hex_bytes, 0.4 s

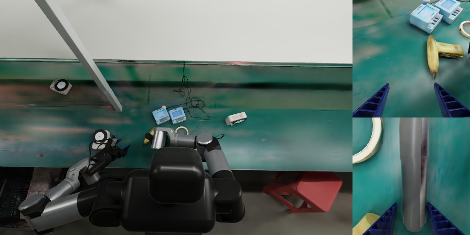R -39 1265 240, 22 97 4, 18 0 -98, 45. L -308 1138 242, 44 60 66, 87 -10 -49, 68. Camera 1282, 1 94 34, 100 -1 0

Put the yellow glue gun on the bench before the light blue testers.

8427F95EA7FB8058037F980080080080080080056D
